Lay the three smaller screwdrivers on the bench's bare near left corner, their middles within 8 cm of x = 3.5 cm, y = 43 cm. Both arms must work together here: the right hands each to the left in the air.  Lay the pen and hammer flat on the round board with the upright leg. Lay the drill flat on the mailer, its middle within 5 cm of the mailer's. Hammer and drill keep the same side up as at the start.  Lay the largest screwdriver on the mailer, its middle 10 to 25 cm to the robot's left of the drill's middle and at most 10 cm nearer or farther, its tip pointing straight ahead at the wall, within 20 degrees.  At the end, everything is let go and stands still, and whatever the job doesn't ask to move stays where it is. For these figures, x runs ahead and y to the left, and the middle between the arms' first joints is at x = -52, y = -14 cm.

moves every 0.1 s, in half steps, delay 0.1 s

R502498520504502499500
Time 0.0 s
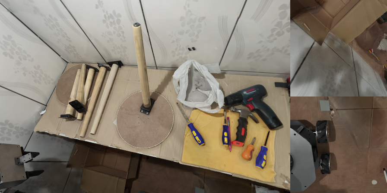C564 R573643195500600498597500475072e588624158 L351642244497600500555501416072e324625219

R508498543507506496500
R511496577513512493490
R514494606519516492490
R516492615519516492488e500472537
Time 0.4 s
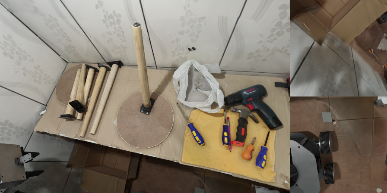C564 R574642207502600505595500469065e587622162 L351642244497600500555501416072e325625219

R516492615519516492490e496472538
R516500615520516489488
R516508615520516489490
R513520604519514492490
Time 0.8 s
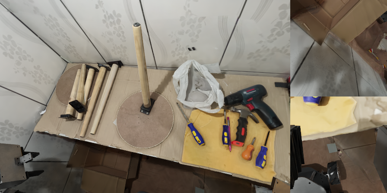C564 R578642232510598519590499457048e585617169 L351642244497600500555501416072e325625219

R513532593517514492492
R509528559511510493494
R506520534505506497500
R504510518
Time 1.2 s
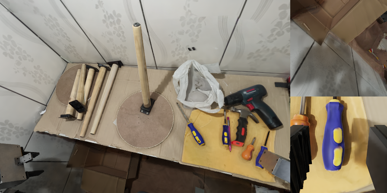C564 R579648250516595528586501450038e580618173 L351642244497600500555501416072e325625219

R503502503
R504500501
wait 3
R494516491
R486532483502502498500
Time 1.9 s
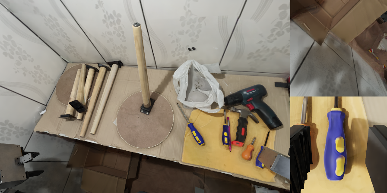C564 R579648250517594529586501449038e580619171 L351642244497600500555501416072e325625219

R483554479
R481568480500502500500
R491554486
R499538494
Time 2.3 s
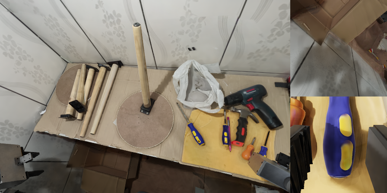C564 R575661246517594529585501448038e579625166 L351642244497600500555501416072e325625219

R500526498
R502518498
R502508500500500500463
R502502500500500500463
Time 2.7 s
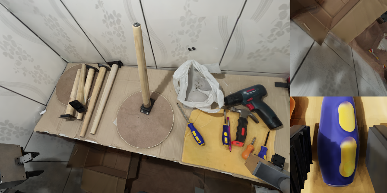C564 R576664246517594529585501448027e578627164 L351642244497600500555501416072e325625219

R500500500500500500474
R500500500500500500474
R502500500500500498474
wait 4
R497480495 L515498505497496497500
R494460491 L528498508496494493500
R479428488501500504490 L554494514495488485500e506484517
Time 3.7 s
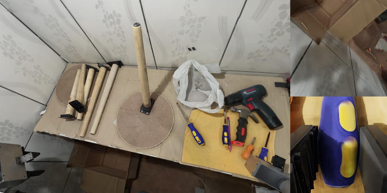C564 R575661245518594528585499448027e578626166 L354642245499600498557499418072e326624220

R465402483503500505490 L577492522491484479500e512480524
R430418499509496512490 L581490525489482480495
R398448513510492518490 L585490522489482478495
R385476518511492522490 L585490522489482478500
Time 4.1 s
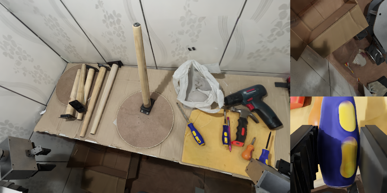C564 R565646243511594532586507449027e575623171 L369641249513599492565485426069e331622223

R380490521514492524490 L583490524489480478500e531494511
R379494519512492524490 L583490524490480476495e528496508
R382494521512492524490 L583490522490482476495
R378494521512492526490 L585490522488482476495
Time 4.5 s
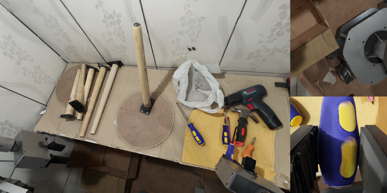C564 R536643248490591541585529456027e562627173 L390639254535593487571465440065e340622225

R377494519512492526490 L585490524488480476500
R377494519512490526490 L585490524488480476500
R377494518512490526490 L585490522486480476500
R381494517510492524490 L583490522487480478494
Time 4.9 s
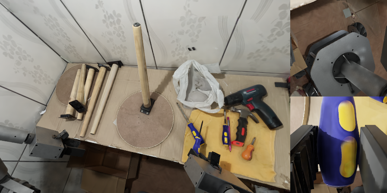C564 R509641254470582549580550466027e550631172 L408637260553584486572447455063e348623225

R381496517510492524490 L583490522489482478494
R379496517512492524490 L583492522489482478500
R379496517512492524490 L583492522489480478500
R379494517512492524490 L583490522491482477495
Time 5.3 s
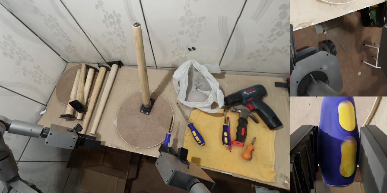C564 R487639258455572554572565474027e539633169 L424635265567574488568433469058e355624223

R378494515510492524490 L584490520489482478495
R386496513509492523490 L578492519489482478500
R396496513509492521490e483500496 L572492519491484479500
R428498506505494513490e503498505 L548494514493490487500
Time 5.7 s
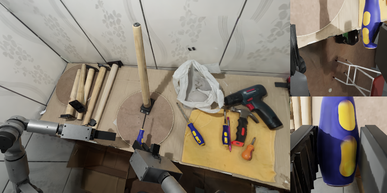C564 R462638262440558556560578483027e529635165 L442633270579561494559421484055e362627220

R458502503504496507490 L528498506494496493500
R480500504 L513500503
R496500499 Le492500502
Le490500502
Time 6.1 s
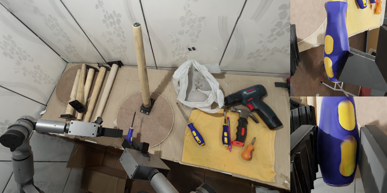C564 R454638263436553556556582486027e529635165 L448632271583556494555417488055e365627219

hold
hold
hold
L511508502
L519516504
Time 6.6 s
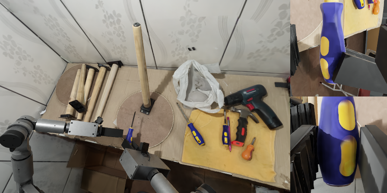C564 R454638263436553556556582487027e529635165 L449632272583556495555417489055e365627219

L530526506
L538532506
L529526502
L519516502e493498504
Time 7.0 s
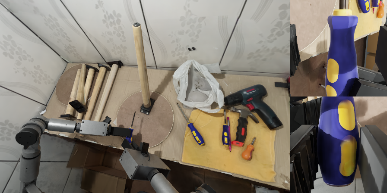C564 R454638263436553556556582487027e529635165 L455639272583556494555417489055e366627218

L509506502502500500460e487498507
L500504498502500502460
L500500500500500502472
L500500500500500500479
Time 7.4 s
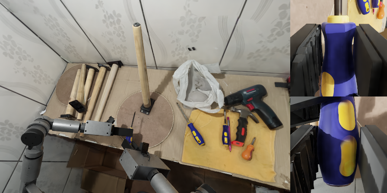C564 R454638263436553556556582487027e529635165 L457639272583556495555417488021e366626219

L500498500500500500480
L500500500500500500480
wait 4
R500500500500500500514
R500500500500500500513
R500500500500500500506
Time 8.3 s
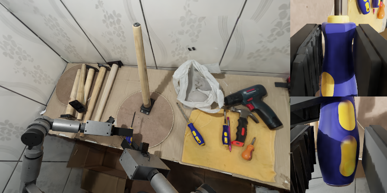C564 R454638263436553556556582487042e529635165 L457639272583556495555418488021e366626219

hold
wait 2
R514488489 L480490502
R527478475 L460478503500500502490
R566474475502504491500 L420480510503500514490
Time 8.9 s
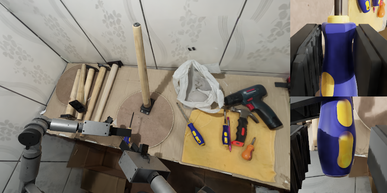C564 R455635260435552555556582488040e532635165 L453636273582557495556418487021e363626220

R603478475502508483500e571504506 L384484514503500522490
R622494495504512474500e579498513 L369488519504500528490
R628514512507512466500 L367496520507500531490
R623514519507514466500 L369498521507500531490
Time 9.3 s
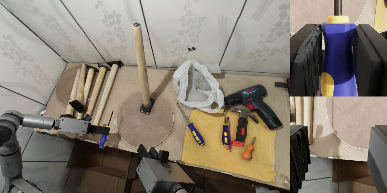C564 R480634258450561561569571485040e544635166 L426635276569573496571432485021e352622226

R625516519507516466500 L369498521505500532490
R625516519506514464500 L369498521505500532490
R629518518506514464500 L368496524507500531490
R625514519507514466504 L372498523507500533490
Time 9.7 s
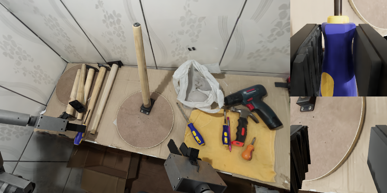C564 R507637262475568569583551480040e556634167 L397635279549587499586452482021e340615231

R629518516506514464500 L368498526506500534490
R625516517506514464500 L371502529505500532490
R629518516506516462500 L370504531506498534490
R624522515506516464500 L374514531506500534490
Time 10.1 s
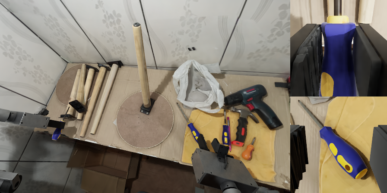C564 R535641266502568573592527471044e568632165 L369636285526597503595476480021e330608233

R622528513504514464500 L374524533506500534490
R613538511503514467500 L374532533506500534490
R601542512504512470500 L376540532506500534490
R569536507503508479500 L384542530505500530490
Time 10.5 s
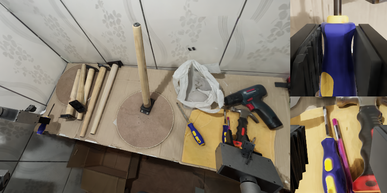C564 R559648269526562574593505463044e575632161 L343642293501600508598501478021e320604232

R539526501501506487500 L397542527504500526490
R516514500 L426530519502498520490
R504504501 L455518510501500512490
L480508504
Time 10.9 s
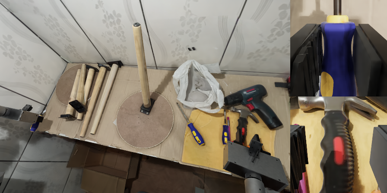C564 R565651270532559574592500460044e577632158 L326649297486599509596515478021e315604230

L494502499
hold
hold
R505510511500498500500 L506514507
R510520524500496500500 L509528514
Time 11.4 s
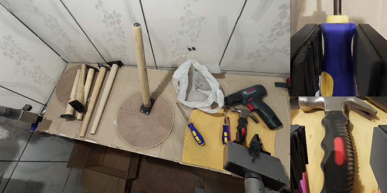C564 R566652271532559574592500460044e577632158 L325650298486598510596516479021e315604230

R511534520 L507546515
R507542515 L503556514
R504538507 L499546506
R500530500 L496532501
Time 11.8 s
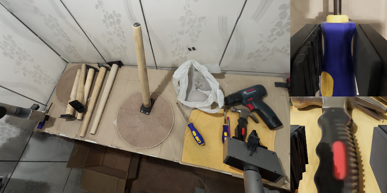C564 R567658274531559575592500462044e577632158 L327658301486598510596516479021e317606229

R500520498 L496520499
R500516500 L498514498
R500508500500498500460 L500506498500500500514
R500502500500498500460 L500502500500500500509
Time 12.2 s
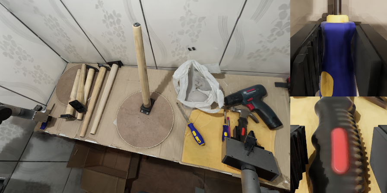C564 R567662274531559575592500462036e577633156 L326662301486598510596516479029e317607229

R502500500500500500465
R500500498500500500465
R500500500500500500465
hold
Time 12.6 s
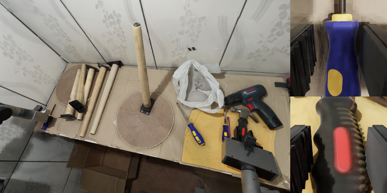C564 R567662274531559575593500462036e577633156 L326663301486598510596516479031e317607229

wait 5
R500478500 L503480497
R500456500 L506460492
R482426484500492500490 L513428487
R468400466502484500490 L521396485
R438426444502470500490 L552408476499500488500
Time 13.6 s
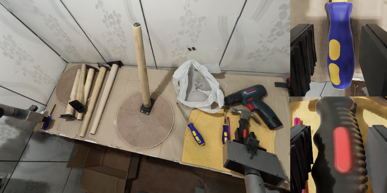C564 R562649269525561575595500468036e580632156 L328649297485598509596517478031e318605230

R413456425502460500490 L583426467499500478500
R398478447500456500490 L600458461500500473506
R384486475500452500490 L610482459499500469506
R377490509500452500490 L615492456496500466507
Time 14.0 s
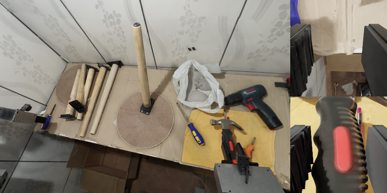C564 R540643259498560580600500502036e584630154 L349637290505600508598497479036e323605232

R374498533500454500490 L615492458496500466505
R372496541502456502490 L617492457496500466506
R375500538500456502490 L616494459497500468500
R373502537500456500490 L611496465497500470505
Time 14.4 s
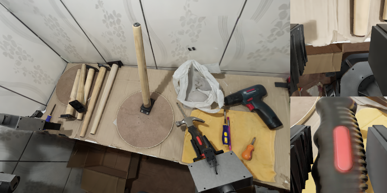C564 R514643267471560575593500536036e579628163 L374636281529595506594473480045e331612231

R373500535500458500490 L602496469495502470500
R370500533500456502490 L571498478498502480500
R372502531498456502490 L540500487500500490500
R374502531498460500490e410482555 L519500494
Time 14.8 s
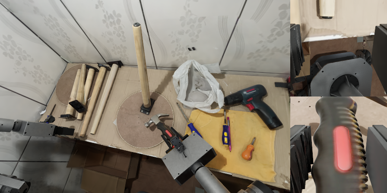C564 R486644274448560561576500565037e567624174 L390635276544590504588458480049e337617229

R373502527500460500490e398480550 L504500499
R398532521500470502490
R426558517498480502490
R460566505498488500490
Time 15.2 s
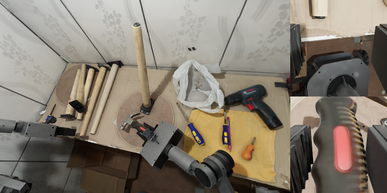C564 R464652278435560547558500581037e551622182 L391635276544590504588458480049e338618228

R488564501
R496540499e478518484
R500522498e483514487
R498506500500500502514
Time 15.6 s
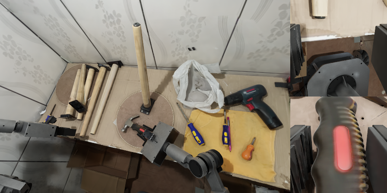C564 R463660279434560546557500582037e545623181 L391635276544590504588458480049e338618228

R498502500500500500514
R498500500500500500508
hold
hold
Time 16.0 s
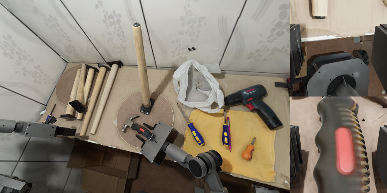C564 R463660279434559546557500582051e545624181 L391635276544590504588458480049e338618228

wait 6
R502482500
R500464500
R512432499498506500500
R528410496496510501500
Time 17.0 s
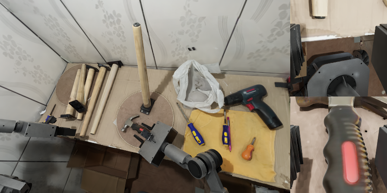C564 R462654278434559546557501582051e546623181 L391635276544590504588458480049e338618228

R569440487493524497500
R606478480485540495500e547524471
R616496476483546496500e537528465
R617500476481548498500
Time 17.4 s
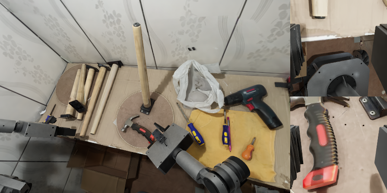C564 R479644275446565554575507566051e555623179 L391635276544590504588458480049e338618228

R617502474481548496500
R617500474481548496500
R617502476481550496500
R619502473481552496500
